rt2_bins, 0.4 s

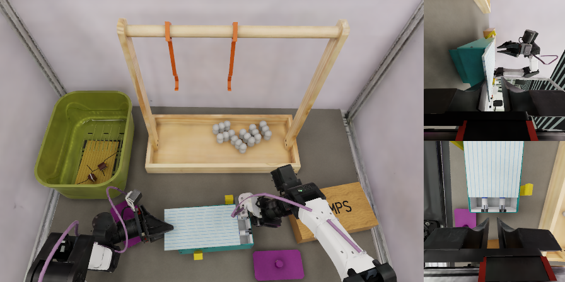R 260 -145 126, -6 61 -79, 100 9 0, 20. L 238 122 117, 36 -93 -8, 0 -8 100, 33. Camera 4 -2 1050, 50 0 -86, 1 -100 1

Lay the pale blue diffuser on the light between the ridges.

0 128 128 128 128 128 128 198 128 128 128 128 128 128 140
